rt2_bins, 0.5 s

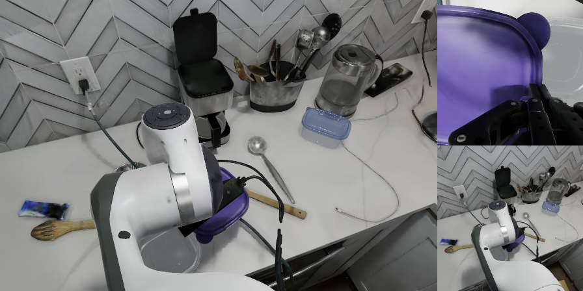R 408 147 155, 1 1 -100, -49 87 1, 5. Camera 99 126 801, 61 -12 -78, -18 -98 1

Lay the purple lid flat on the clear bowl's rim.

0 127 134 129 129 129 124 254
